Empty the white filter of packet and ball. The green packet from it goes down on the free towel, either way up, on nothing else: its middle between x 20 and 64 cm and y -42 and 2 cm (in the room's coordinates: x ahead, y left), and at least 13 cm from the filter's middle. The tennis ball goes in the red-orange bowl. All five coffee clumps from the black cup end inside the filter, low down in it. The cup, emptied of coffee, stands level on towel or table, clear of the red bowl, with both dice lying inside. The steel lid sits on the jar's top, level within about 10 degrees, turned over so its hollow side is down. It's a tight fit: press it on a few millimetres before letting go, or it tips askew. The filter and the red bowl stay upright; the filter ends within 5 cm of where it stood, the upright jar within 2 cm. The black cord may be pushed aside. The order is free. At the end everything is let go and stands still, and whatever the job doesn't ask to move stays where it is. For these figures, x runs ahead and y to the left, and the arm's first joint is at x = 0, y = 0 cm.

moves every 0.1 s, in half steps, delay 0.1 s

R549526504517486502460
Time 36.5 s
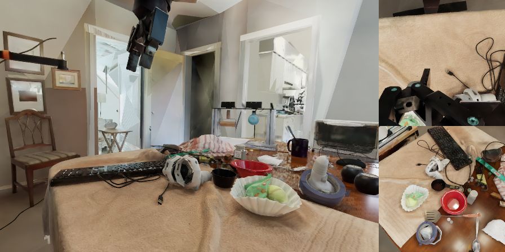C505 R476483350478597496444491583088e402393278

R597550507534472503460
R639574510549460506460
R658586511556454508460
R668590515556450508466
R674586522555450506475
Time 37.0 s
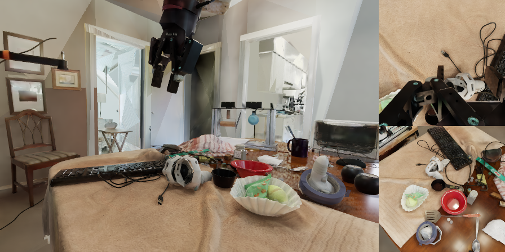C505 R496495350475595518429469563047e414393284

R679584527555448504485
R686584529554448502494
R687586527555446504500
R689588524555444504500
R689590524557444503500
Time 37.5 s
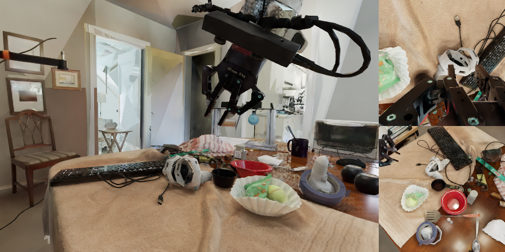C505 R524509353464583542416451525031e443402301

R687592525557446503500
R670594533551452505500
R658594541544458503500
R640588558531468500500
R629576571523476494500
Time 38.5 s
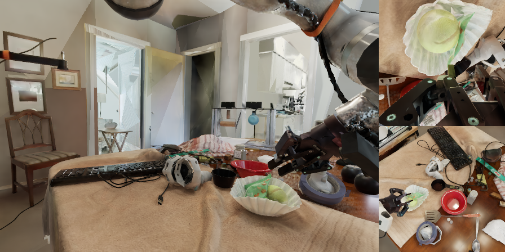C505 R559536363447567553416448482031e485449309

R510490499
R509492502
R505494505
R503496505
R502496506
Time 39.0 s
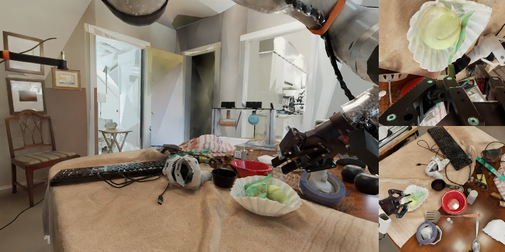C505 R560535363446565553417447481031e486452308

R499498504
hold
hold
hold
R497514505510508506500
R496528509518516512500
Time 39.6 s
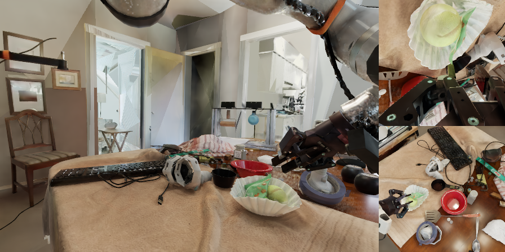C505 R560535364447564555417447481031e487453308

R486540518517514510500
R476548525512510507500
R471546532504506501500
R469540537
R468534535
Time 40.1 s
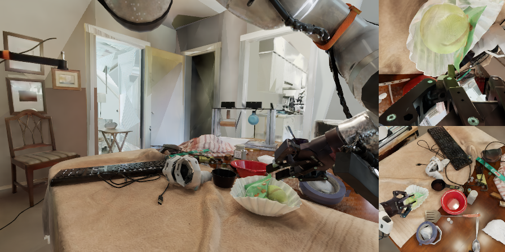C505 R557542369446557562420443483031e487455308

R467528532
R474518519500500494500
R481506507502500493500
R487498499502500493500
R490494494502500493500
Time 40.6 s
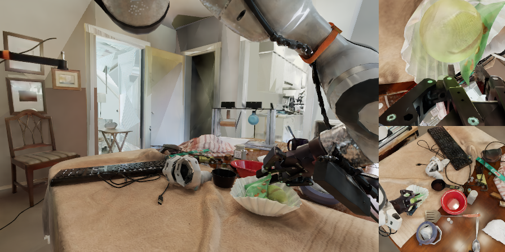C505 R555546373446557562420443483031e486454310

R492494494500500494500
R492496494
R488498495
R484504494
R482512494499500502468
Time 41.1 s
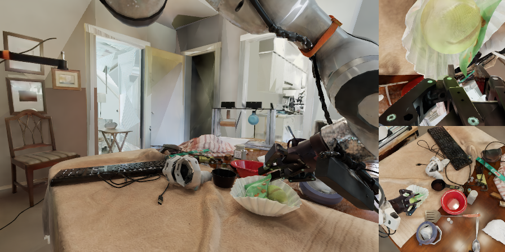C505 R555543372449559563418446483030e486451310

R484516494499500504468
R490516494499500502472
R497510497499500502481
R502504499500500500490
R502502499500498500492
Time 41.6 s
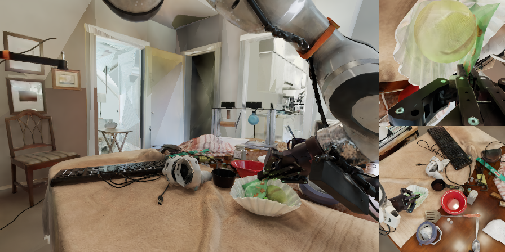C505 R553545372448558563418445483007e485450311

R502502499500498500493
R502500499500498500493
R502500499
R502500499
R502500499
R502500499
R502500499
R502502499
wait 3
R505474495
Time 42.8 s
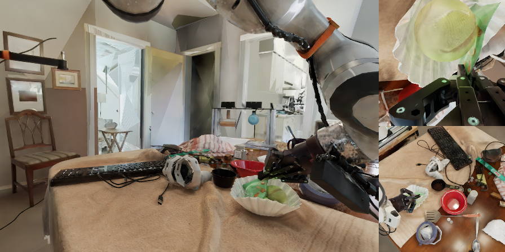C505 R553545372447558562418445482006e485450310

R508444490
R512404482
R512370474
R509362456496512507494
R502366439493518512494
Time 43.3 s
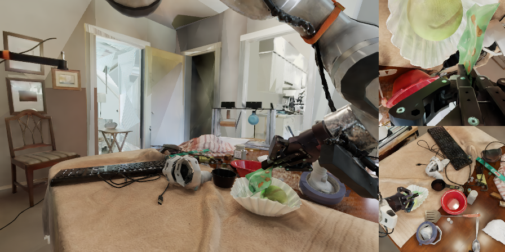C505 R556530369447558562418446481006e484445307

R491406405492532523494
R478444380490544534494
R466480356489556544494
R459496347491564550494
R458510360492564548494
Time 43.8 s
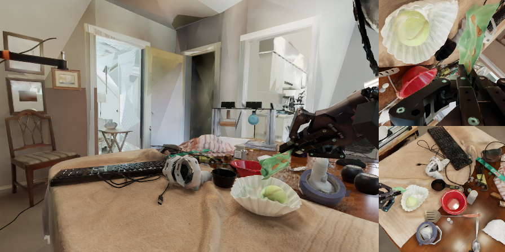C505 R556524343453554569428430506006e482437299

R461518376495560543494
R466542410497548534494
R470564435497538526494
R480588464498526517494
R489608480499518511494
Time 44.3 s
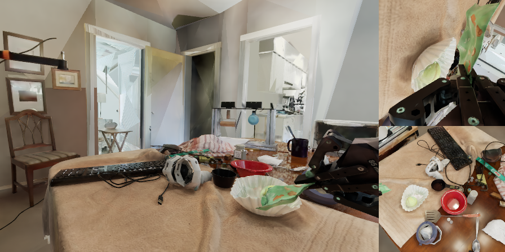C505 R551536325459549577445420522006e483437291

R497604495500514506494
R502592499501510502494
R509570504502508499494
R514550505503508497494
R518526506503508497494
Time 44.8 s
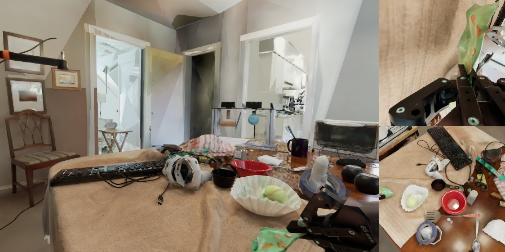C505 R549551324459549577447418524006e486443290

R518512504503508497494
R518502504503508497494
R516498504503508497494
R514498505503508497494
R512498507503508497494
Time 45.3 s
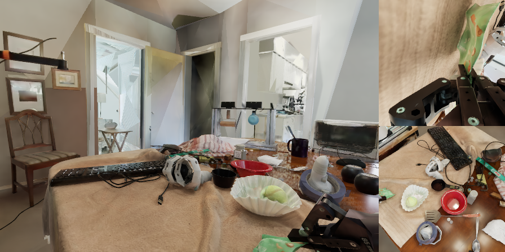C505 R550553324461548578447419524006e487445290

R510498506501506498524
R505500503502504499524
R501500502500502500523
R498500501500502500514
R496500501498502501505
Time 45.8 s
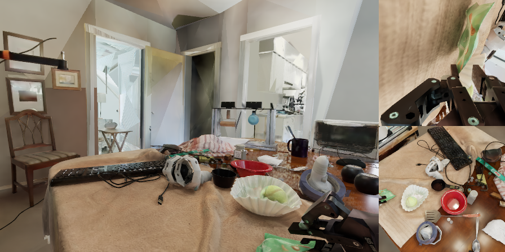C505 R552553324463548579447419524030e487445289

R496500501
R494498502
R494496502
R496496501
R498494501
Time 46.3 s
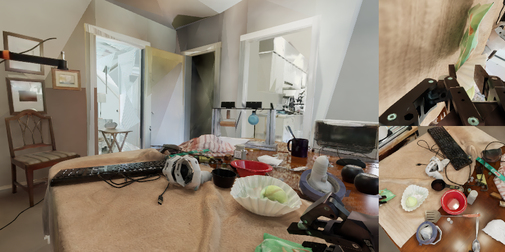C505 R551553324463548579447419524030e486445289

R498494501
R499494502
R499496502
hold
hold
hold
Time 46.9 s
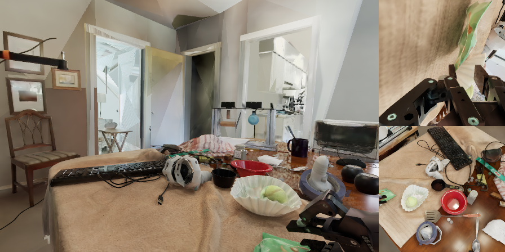C505 R551552324463548579447419525030e486444289

hold
hold
R510484477
R521466455
R525452454490498492540
R527440460480496489540
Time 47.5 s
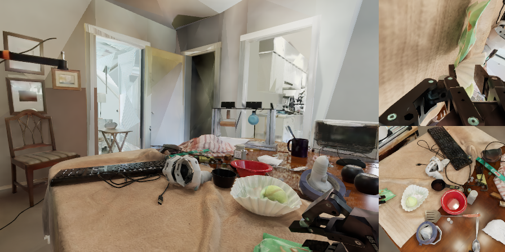C505 R554549320465551579446421527037e484440291

R515438496461494477540
R508440531444494467532
R492448572428492457523
R476452597421492451514
R466464615418492447506
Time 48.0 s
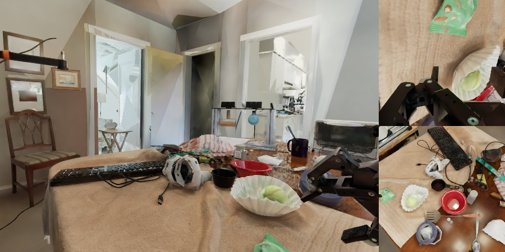C505 R560541329481583552429451550074e472425303

R459476619418492447500
R461490618418494447500
R469498618418494447500
R480504617419496445500
R493504620419496445500
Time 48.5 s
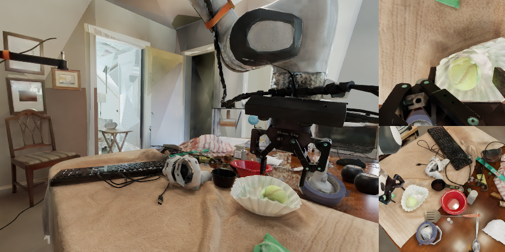C505 R553539355511599502419508559074e451413324

R505504579442496460500
R521506538464498474500
R537506498482500486500
R547500475488500493500
R544496478490500494500
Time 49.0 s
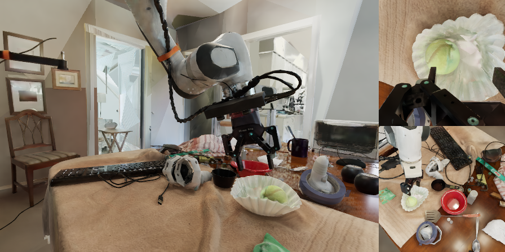C505 R551539363524596485422528555074e442415337

R535496491493498496500
R525500502493498498500
R514504505
R505506505
R499504502
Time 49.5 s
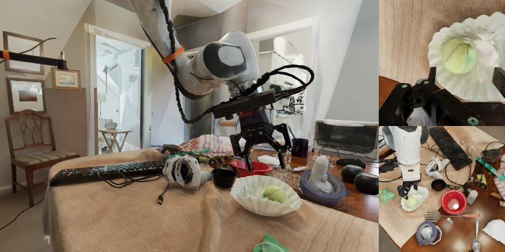C505 R555539363526595482422532554074e443417338

R496502501
R494498500
R494496500
R494496500
R496496499
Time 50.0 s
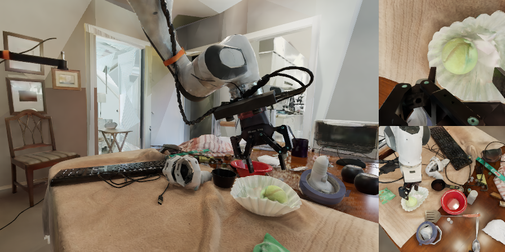C505 R555539363525595482422531554074e444418339

R496496499
R496496499
R496496499
R496496499
R499516496
R504538493
R508558492
R514574490
R521580492
R525580493
R528574497
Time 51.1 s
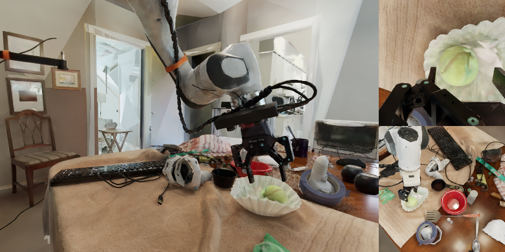C505 R555548360523595481422530554074e448421339

R529568500
R526550505
R523536508503496497500
R519524509503496497500
R517518510503496497500
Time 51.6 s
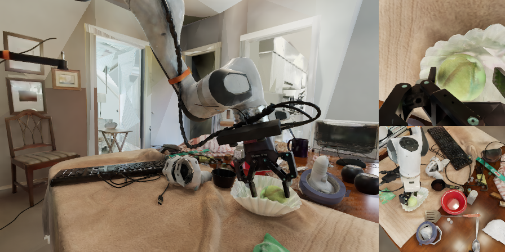C505 R556555359524595481422530555074e451425341

R517516508503496497500
R515516508503496497500
R514516505
R509514502
R506508500499498498460
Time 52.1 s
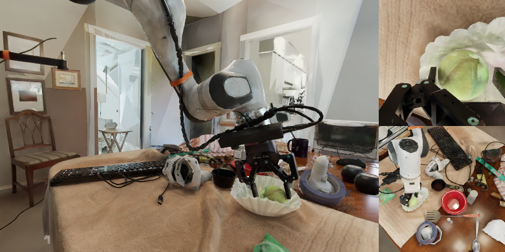C505 R558556360525595482422530554074e452426341

R502502501500498500460
R501498502500500500460
R498496501500500500460
R498496501500500500460
R498496499500500500460
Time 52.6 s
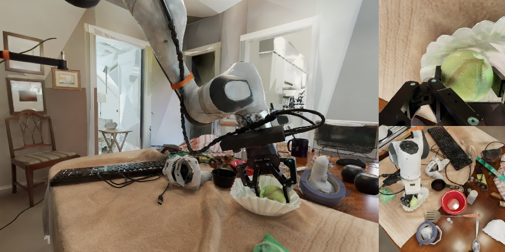C505 R559557360526595483422531554061e452427342

R498496499
R498496499
R498496499
R498496499
R498496499
R498496499
R498496499
R498496499
R498496499
R498496499
R498498499
R496498499
R496500499
R495500497
R495500497
R495500497
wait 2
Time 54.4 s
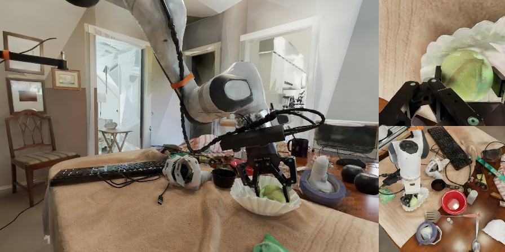C505 R559557360525595483422531554061e452427342

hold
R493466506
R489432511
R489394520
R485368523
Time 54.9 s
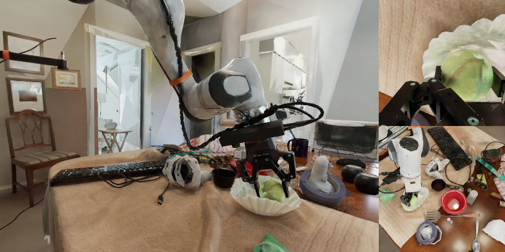C505 R559551362527595483421532552057e450424340

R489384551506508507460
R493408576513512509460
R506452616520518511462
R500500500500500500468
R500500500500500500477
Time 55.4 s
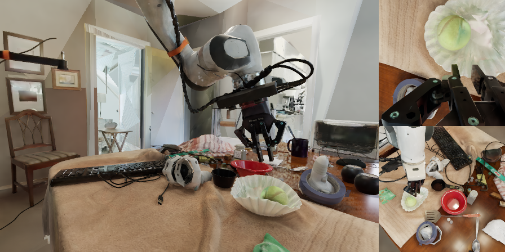C505 R556533372524596488421527555008e445416336

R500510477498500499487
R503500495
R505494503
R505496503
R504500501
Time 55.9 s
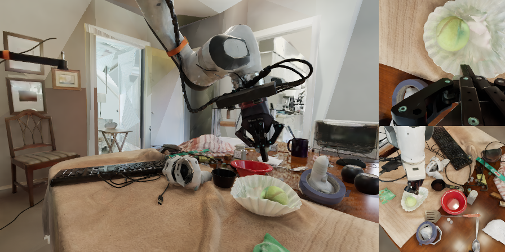C505 R556533370524596487421527555000e445416336

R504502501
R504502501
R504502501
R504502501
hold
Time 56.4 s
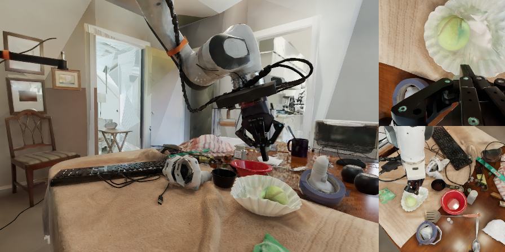C505 R556533370524596487421527555000e445416335

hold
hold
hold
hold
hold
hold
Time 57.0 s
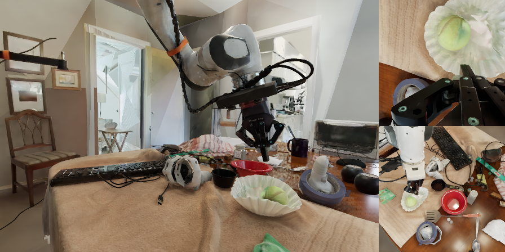C505 R556533370524596488421527555000e445416335

hold
R494508479494500500540
R488516456489502499540
R484534448489502499540
R482548447491502498540
R486538464493500498540
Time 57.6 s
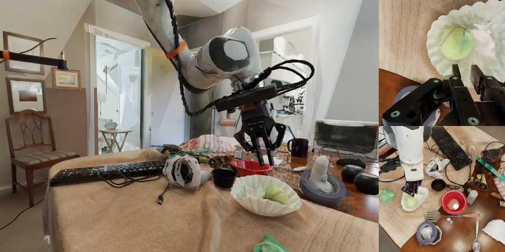C505 R555537365524596484421529554029e445416335

R492524477496500499540
R499510488498500499536
R500502494498502499527
R503500495498502499518
R500500494498502499509
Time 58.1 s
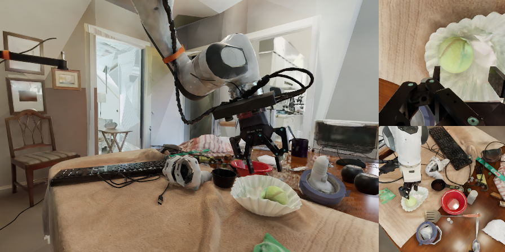C505 R554540363524596483421530554073e445416336

R500500494
R501500496
hold
hold
hold
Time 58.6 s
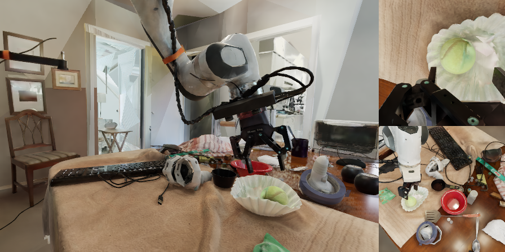C505 R554540362525595482422531554074e445416336

hold
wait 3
R503520497
R509538494
R514558490
R520570490
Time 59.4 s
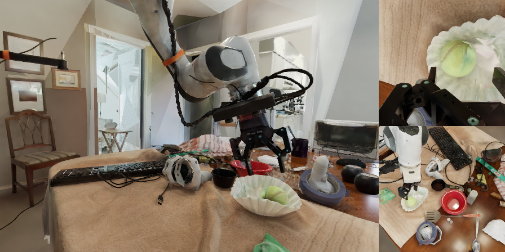C505 R554543361525595480422532554074e446418338

R521572494
R524568498
R525558502
R526552503504496501500
R523536508504496501500
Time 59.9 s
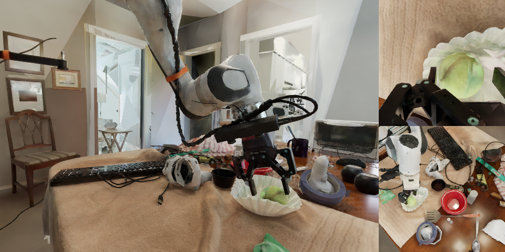C505 R556554358525595479423532555074e450424340

R518522512504496501500
R514512513504496501500
R512506515505494503500
R510504514505496503500
R509504512505496503500
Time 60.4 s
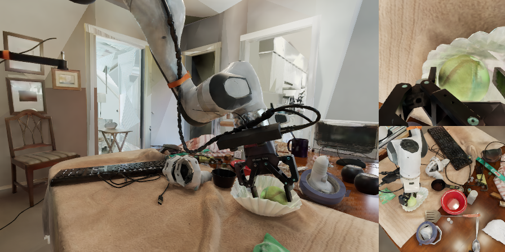C505 R557556358525595480423532555074e452426341

R508504508
R505504505
R502504501502498499460
R501502502500498500460
R498500501500500500460
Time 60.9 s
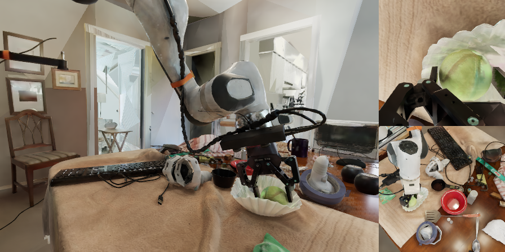C505 R559557359525595482422531554061e453426340

R498500501500500500460
R498500501500500500460
R498500501500500500460
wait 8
R493464506
R487430512
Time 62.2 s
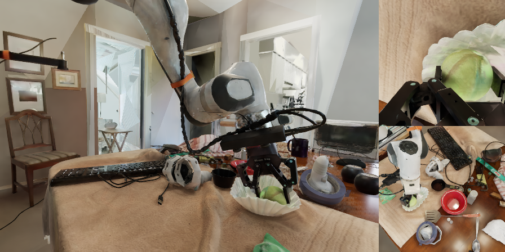C505 R559556360525595482421531554061e452425340

R487390520
R485356521
R488366547505506505490
R492388570510512508490
R500432608518516512490
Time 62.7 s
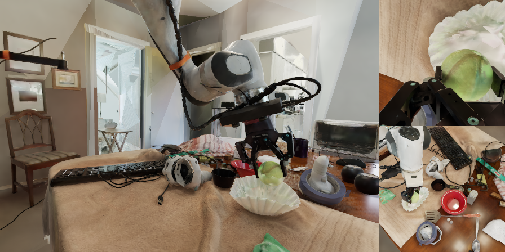C505 R558539368525596486421529554061e449421338

R506470639523520515490
R514496660525522516490
R526510667525524516490
R534522665523524515490
R538528664523522515490
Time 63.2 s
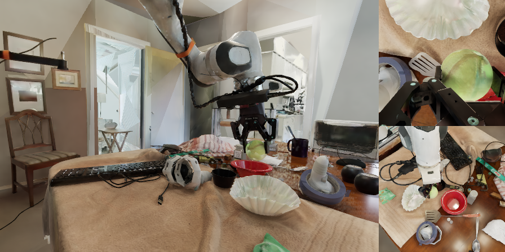C505 R558534396515599501425511565061e452426340

R537546639518520512490
R535564617513516509490
R532588580506512507490
R529604554503510503490
R523600533501508502490
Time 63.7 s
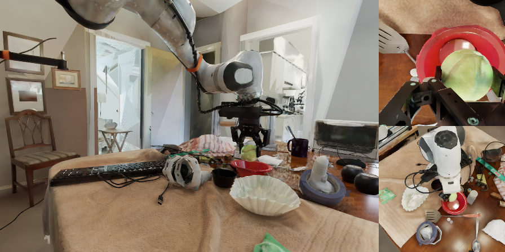C505 R561546417510599510429500571061e460442345

R522586519500506500490
R520550513500506500490
R518522512499506498490
R515500510501506498490
R512492507
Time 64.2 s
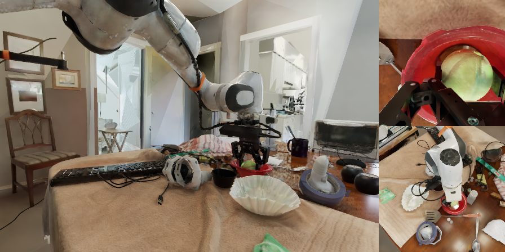C505 R562557419509599509430500571061e464453347

R510492506
R509496502
R506498500500504500514
R504502499498502501512
R502504499498502501512
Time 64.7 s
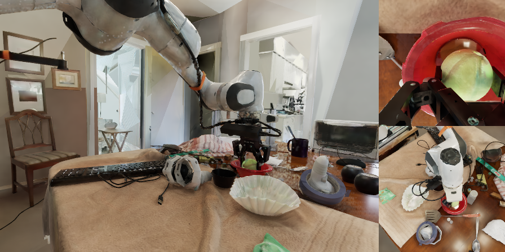C505 R563556420510599510431499573066e464453347

R499504498498500501507
R497502497
R497502497
R499500496
hold
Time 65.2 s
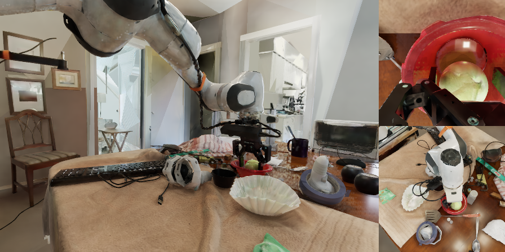C505 R563557420510599510432500573073e464454347

hold
hold
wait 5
R493460496
R488420493498498501500
R468398490492490502460
